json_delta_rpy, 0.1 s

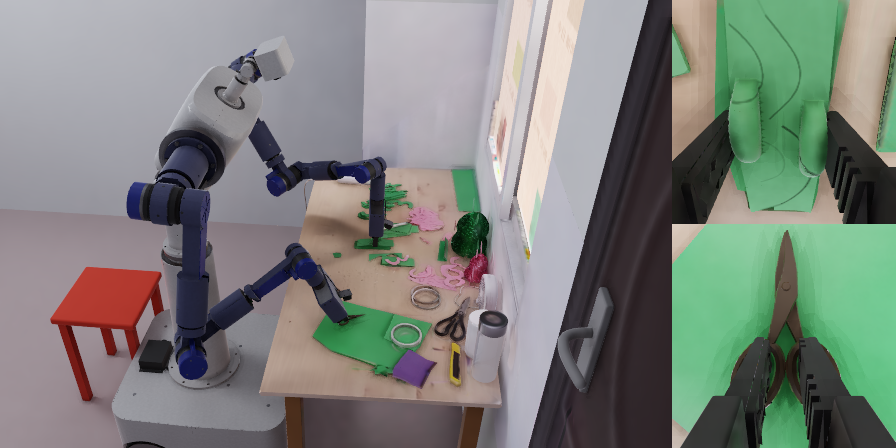R 384 -204 32, 43 18 -88, 37 -93 0, 12. L 452 183 24, 0 0 -100, 6 -100 0, 34. Camera 504 -1559 1275, -9 82 -56, 99 10 0

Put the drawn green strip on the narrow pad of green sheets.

{"right": {"position": {"x": -0.4, "y": -0.2, "z": -1.3}, "grip": 0.11}, "left": {"grip": 0.35}}
